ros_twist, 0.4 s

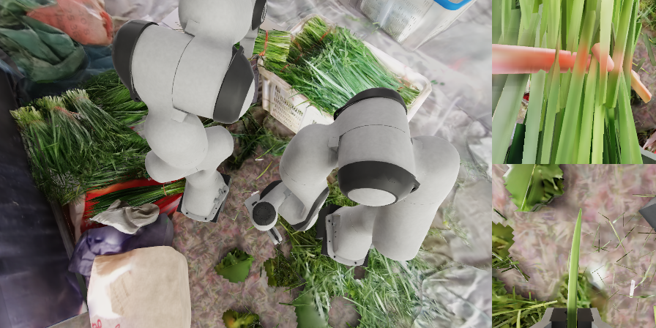R -79 34 197, 7 -6 -100, 66 75 0, 7. L 484 257 516, 7 1 -100, -99 -14 -7, 62. Camera -208 81 1160, 34 9 -94, 28 -96 1

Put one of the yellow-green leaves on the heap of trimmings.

right_twist: {linear: {x: -0.221, y: -0.092, z: 0.002}, angular: {x: -0.05, y: -0.06, z: 0.25}}
right_gripper: {position: 0.009}
left_twist: {linear: {x: 0.109, y: -0.269, z: 0.002}, angular: {x: 0.00, y: -0.09, z: -0.36}}
left_gripper: {position: 0.057}
